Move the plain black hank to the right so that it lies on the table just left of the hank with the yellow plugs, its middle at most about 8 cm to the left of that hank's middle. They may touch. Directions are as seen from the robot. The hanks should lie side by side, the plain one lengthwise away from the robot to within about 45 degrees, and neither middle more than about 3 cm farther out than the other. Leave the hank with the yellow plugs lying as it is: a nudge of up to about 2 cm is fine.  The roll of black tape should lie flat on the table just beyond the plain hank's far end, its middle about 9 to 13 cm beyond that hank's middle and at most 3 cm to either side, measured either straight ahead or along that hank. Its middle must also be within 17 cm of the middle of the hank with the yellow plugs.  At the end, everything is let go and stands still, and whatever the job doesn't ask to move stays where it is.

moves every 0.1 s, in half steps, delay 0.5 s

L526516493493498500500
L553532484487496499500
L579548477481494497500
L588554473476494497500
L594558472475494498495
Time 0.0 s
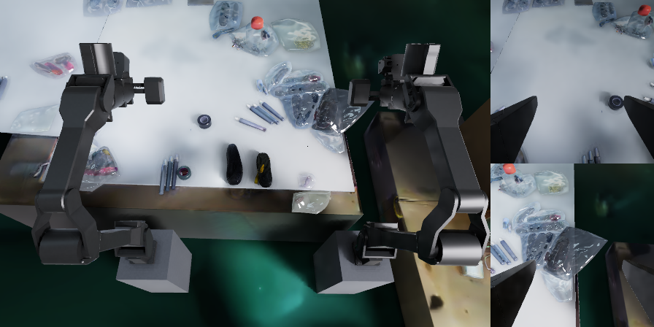C560 R586646388500566575600500500087 L429644388498564577600502500086

L592558471475492498495
L593560474476492497494
L591562473476494497500
L590564475476494497494
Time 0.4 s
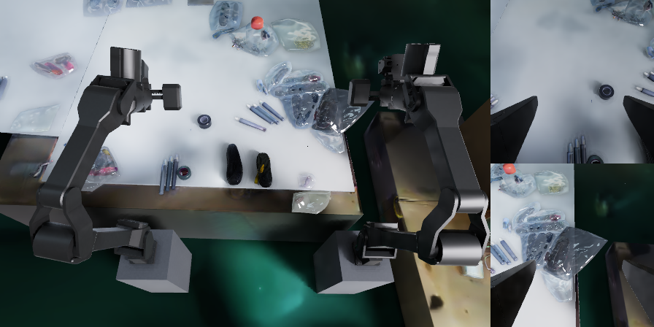C560 R586646388500566575600500500087 L441651385497571570600502502086

L588566473475492498500
L586570474476492497495
L583574475476494497500
L578580479476494497495
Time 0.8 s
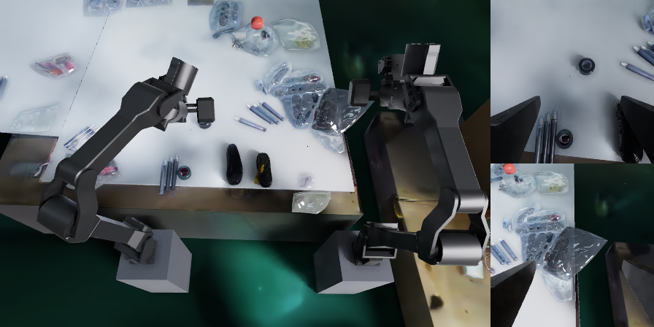C560 R586646388500566575600500500087 L459663380495582556600502506078

L572584480476494497500
L550582485478494498500
L533576490482494498500
L514544497491496499500
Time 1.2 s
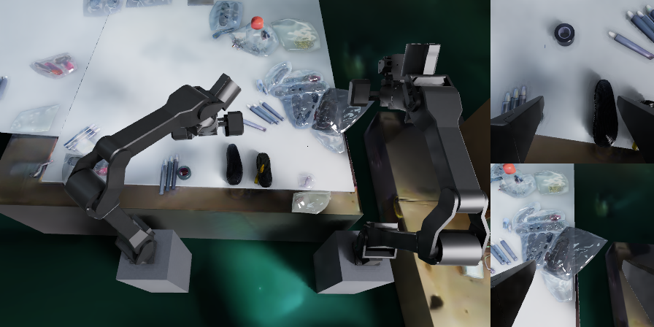C560 R586646388500566575600500500087 L477677374494591542599502511072

L504514498
hold
hold
hold
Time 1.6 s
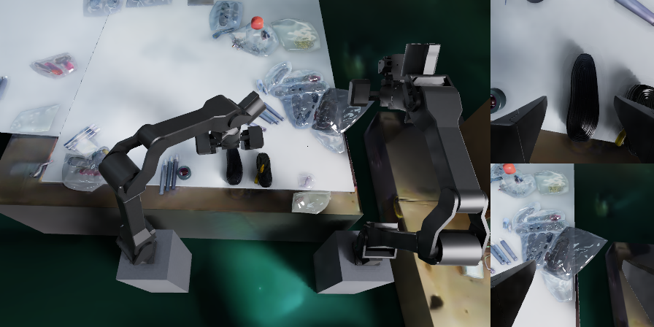C560 R586646388500566575600500500087 L489694371494596526599503514067

hold
L504522500
L508544503
L507554500
L503548499
L500538500
L500530500
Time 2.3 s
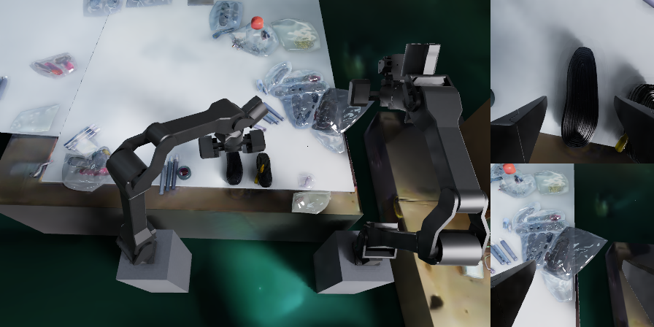C560 R586646388500566575600500500087 L490698370494597524599503516067

L500526500
L498526499
L500516500500500500460
L500506500500500500460
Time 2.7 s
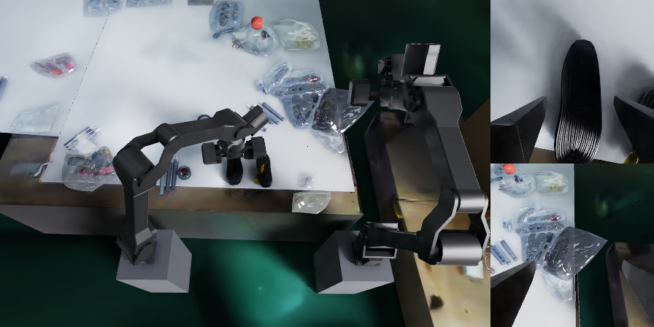C560 R586646388500566575600500500087 L491707370494597524599503516067

L500500500500500500460
L500500500500500500461
L500500500500500500461
L500500500500500500461
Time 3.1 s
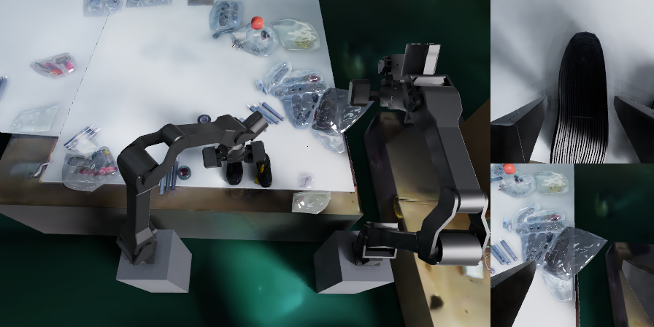C560 R586646388500566575600500500087 L490712370494597524599503516060

L500484500
L500466500
L502448501
L502440501
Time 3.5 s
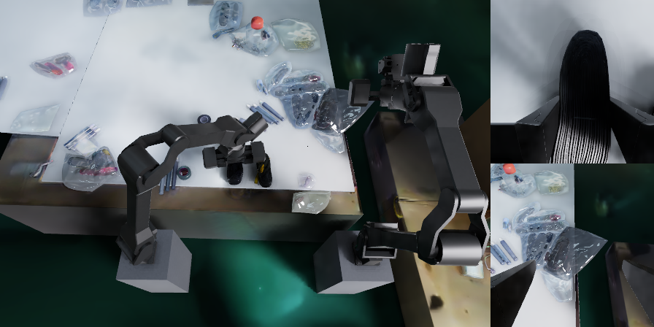C560 R586646388500566575600500500087 L490712370494597524599503516039

L500462500
L500486500
hold
hold
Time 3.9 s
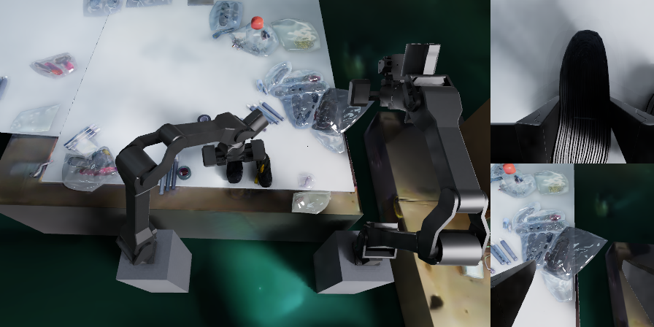C560 R586646388500566575600500500087 L490707370494597524599503516039

L520502484500508500490
L539506468500516500490
L538526470500518500490
L524544482500512500490
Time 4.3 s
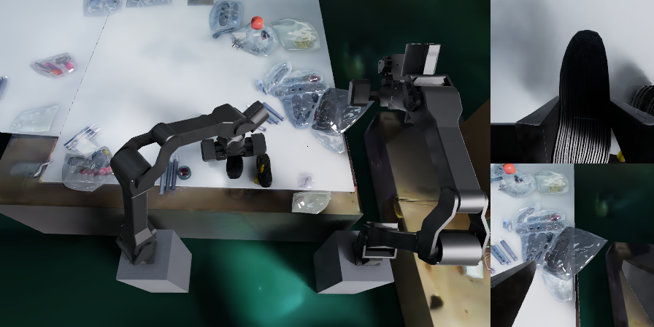C560 R586646388500566575600500500087 L491702370494597524599503516039

L509542494
L502528497
L501518498
L500520500
L500514500498500499515
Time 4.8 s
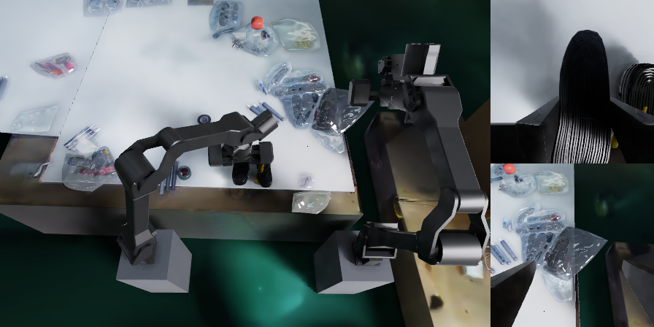C560 R586646388500566575600500500087 L497706366496597525600503506039

L500508500498500499515
L500502500500500500515
hold
hold
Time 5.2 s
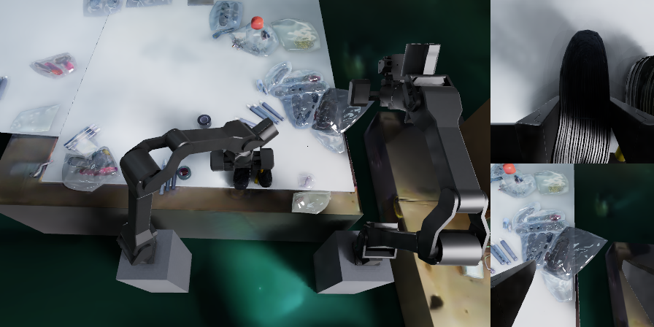C560 R586646388500566575600500500087 L497711365496597525600503505039

hold
hold
hold
hold
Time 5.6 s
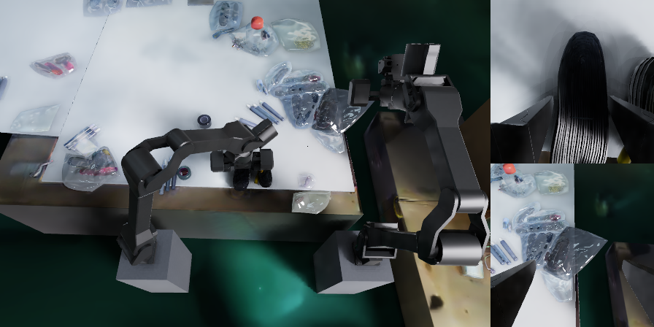C560 R586646388500566575600500500087 L497712365497597524600502505054

L498478499
L500454500
L491434518500502500500
L477430533
L456456562500506500500
L443484582500508500500
L433500593500508500507
L436504592501508498507
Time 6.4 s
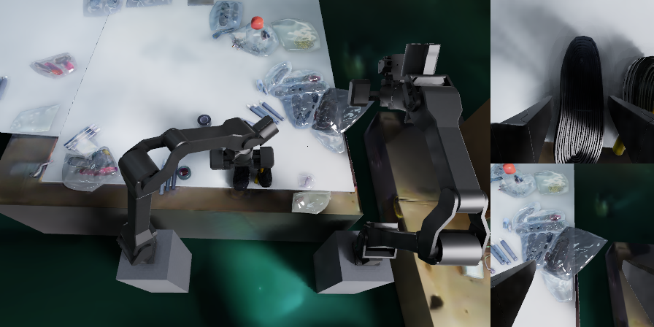C560 R586646388500566575600500500087 L497707365496597524600503505054

L436504592501508498509
L436506592500508500500
L433504593500508500507
L434504591500508500500
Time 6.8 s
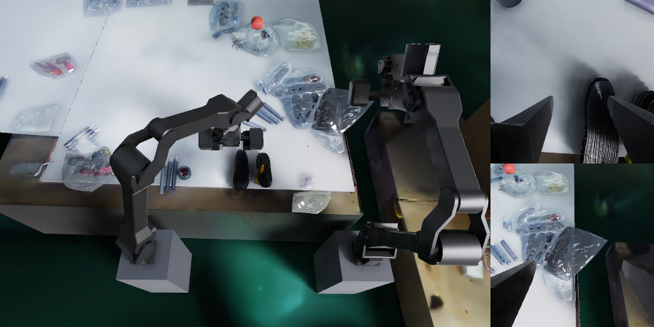C560 R586646388500566575600500500087 L486700381497597524600503501057

L444504580500508500506
L453502570500506500500
L475502539
L492500512
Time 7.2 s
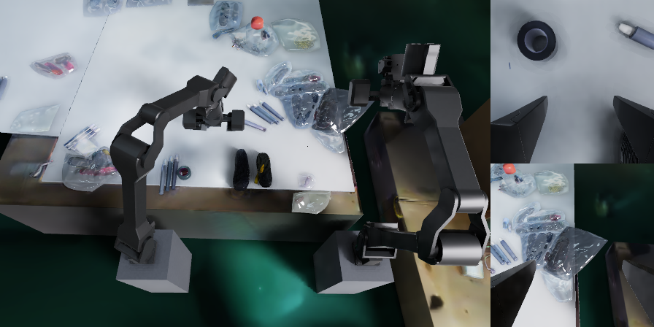C560 R586646388500566575600500500087 L473701399500597523600502495067

hold
hold
hold
hold
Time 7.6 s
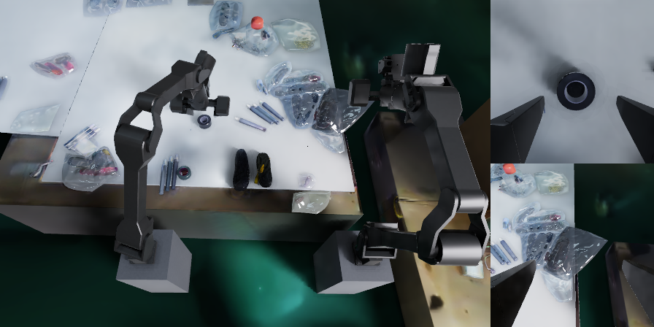C560 R586646388500566575600500500087 L463702412501597523600501491072

L499520502
L499542502
L498544499
L498534499
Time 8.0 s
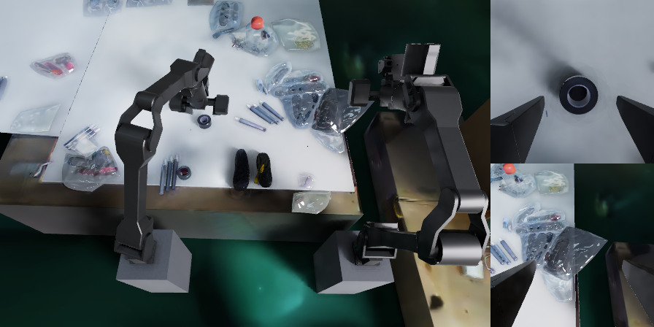C560 R586646388500566575600500500087 L464702412501597523600501491072

L500528500
L500528500
L500518500500500500460
L498506499500500500460
L498500499500500500460
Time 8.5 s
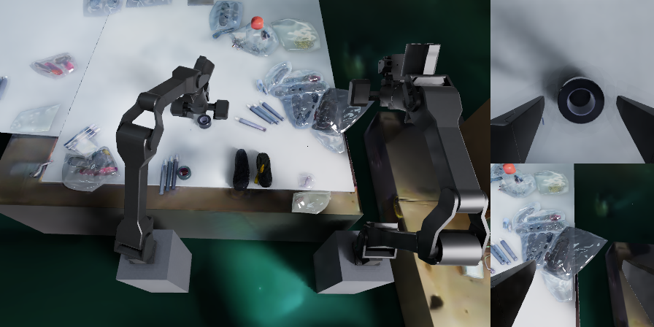C560 R586646388500566575600500500087 L463709412501597523600501491072

L500500500500500500460
L502500501500500500460
L500500500500500500460
L500484500
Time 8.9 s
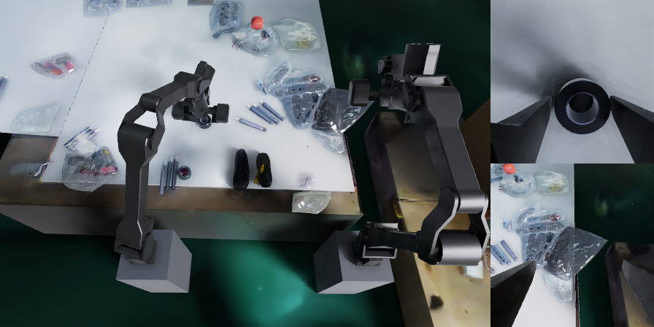C560 R586646388500566575600500500087 L463713412501597523600501491051

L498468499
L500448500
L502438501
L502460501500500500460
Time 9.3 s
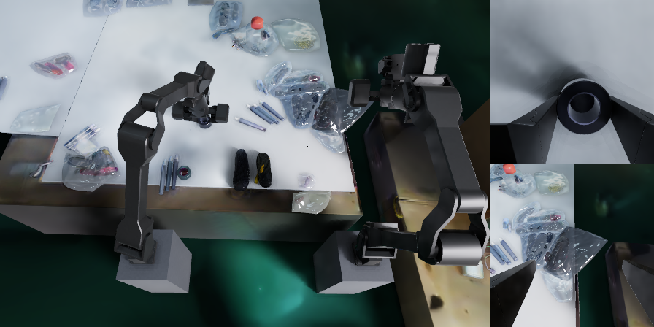C560 R586646388500566575600500500087 L463713412501597523600501491044

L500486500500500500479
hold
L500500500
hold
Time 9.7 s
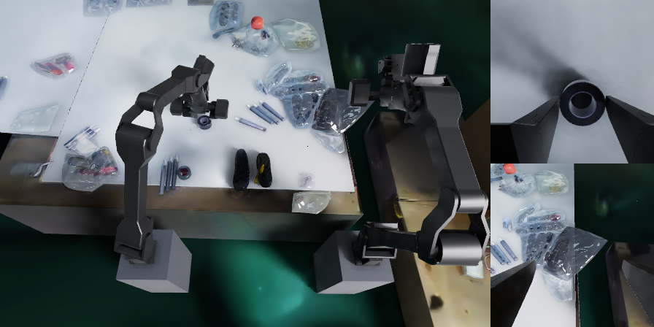C560 R586646388500566575600500500087 L463704412501597523600501491020

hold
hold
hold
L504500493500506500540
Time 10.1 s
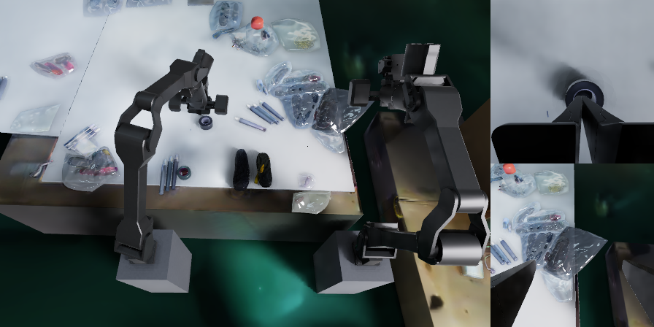C560 R586646387500566575600500500087 L463702412501597523600501491000

L510498488501510498540
L508498491500508500540
L504498498502502501540
L500500500502500501526
L500502500500500500513
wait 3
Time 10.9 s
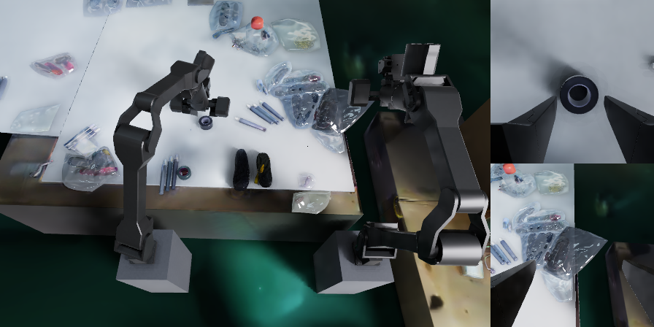C560 R586646387500566575600500500087 L465702410503597523599501487054

hold
L500520500
L502542501
L501546498
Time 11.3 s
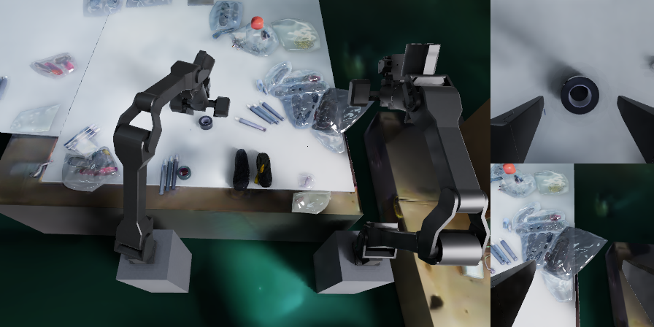C560 R586646387500566575600500500087 L465702411502597523599501487074

L501534498
L500526500
L500528500
L500518500500500500460
L500506500500500500460
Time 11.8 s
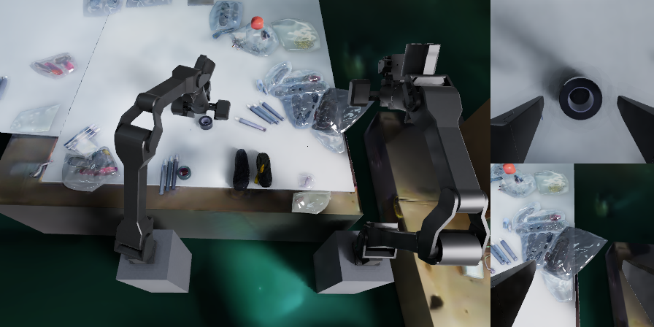C560 R586646387500566575600500500087 L465707411502597523599501487074

L500500500500500500460
L500500500500500500460
L500500500500500500460
L500500500500500500460
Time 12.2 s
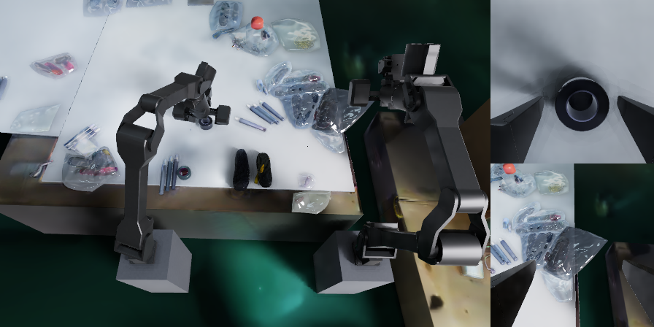C560 R586646387500566575600500500087 L465712410502597523599501487066

L500484500
L500466500
L502446501
L500440500
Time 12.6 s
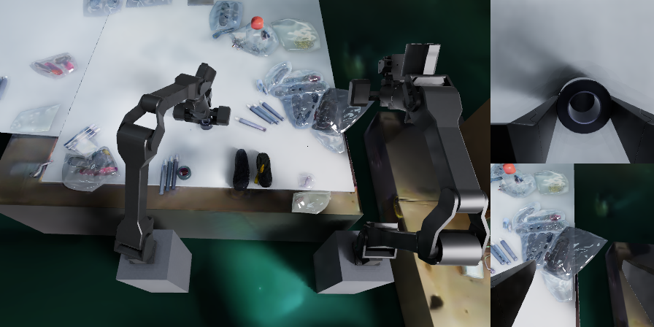C560 R586646387500566575600500500087 L465713410502597523599501487044

L500462500
L500488500
hold
hold
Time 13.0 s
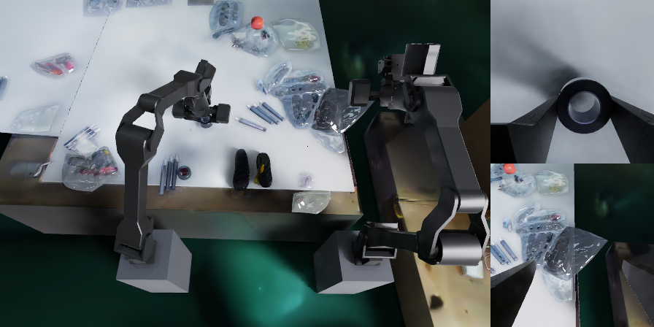C560 R586646387500566575600500500087 L465709410502597523599501487044

hold
L523500486
L546498473
L572498458
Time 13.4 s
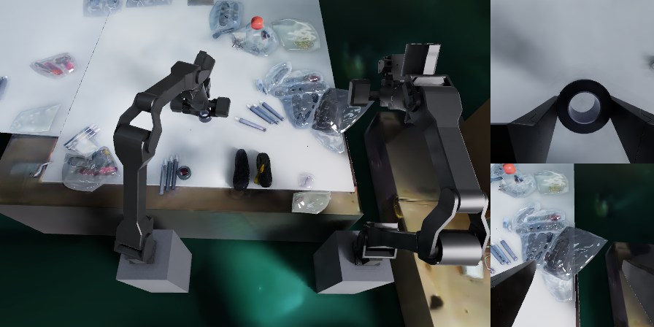C560 R586646387500566575600500500087 L465702411502597523599501487044

L582496453
L588498447
L588496447
L586502451
L586506451
L561528463
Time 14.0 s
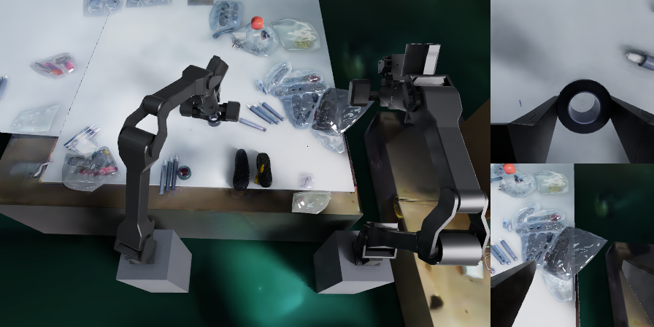C560 R586646387500566575600500500087 L475702405502597523599501487044

L537546479
L514544493
L505530496
L500518500
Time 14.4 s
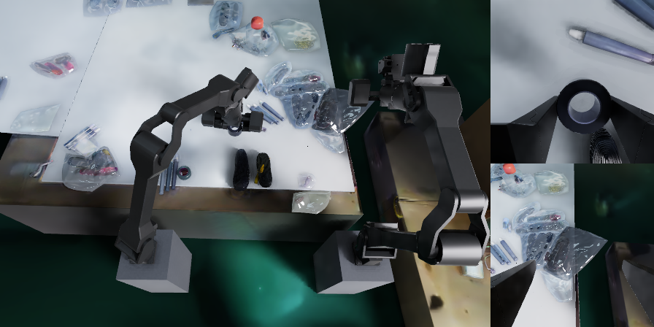C560 R586646387500566575600500500087 L495702393502597524599502486044

L497518501
L498514499500500500523
L500510500500500500523
L500504500500500500522
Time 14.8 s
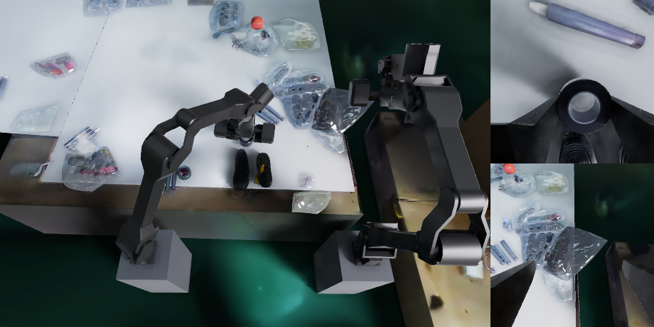C560 R586646387500566575600500500087 L500710390501597524599502486044

hold
hold
hold
hold
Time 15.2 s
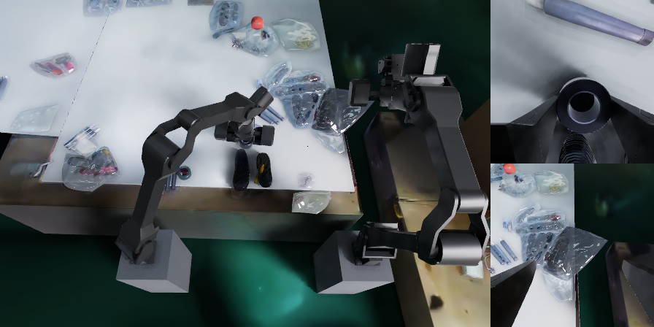C560 R586646387500566575600500500087 L500712390501597524599502487054

L500478500
L500454500
L499428497504500498500
L497418493507500497500
L487412472513500499511
L479410455517500499511
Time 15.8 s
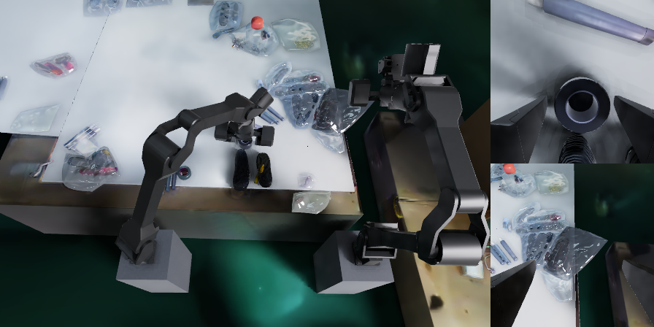C560 R586646387500566575600500500087 L500712390501597524599502487067

L477424450517500499513
L479438455514500497506
L487468475507500500500
L495490492
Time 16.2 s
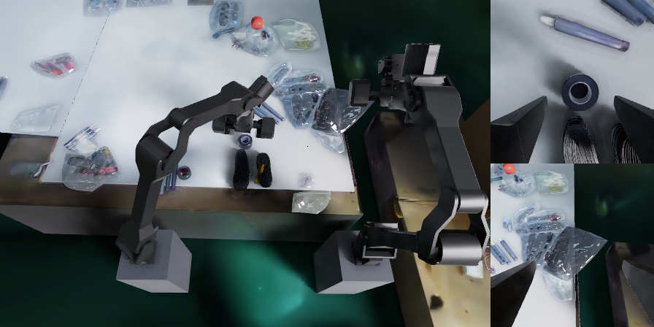C560 R586646387500566575600500500087 L499696388502596528599502487072

hold
hold
hold
hold
